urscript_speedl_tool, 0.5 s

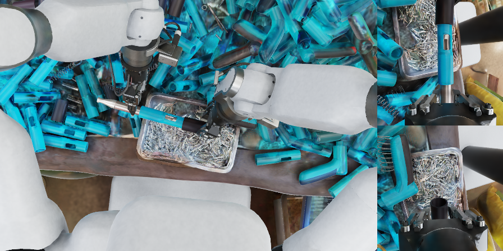R 29 1140 181, -34 94 -8, -27 -17 -95, 34. L -134 1143 224, -13 88 -45, -23 -47 -85, 21. Camera 1260, 0 99 16, 100 0 0

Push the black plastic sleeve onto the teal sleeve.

speedl(in_tool([-0.019, 0.000, 0.007, -0.01, -0.12, -0.02]), a=5) # right
rq_move(255) # right
speedl(in_tool([0.001, 0.000, 0.000, 0.00, 0.00, 0.00]), a=5) # left
rq_move(255) # left
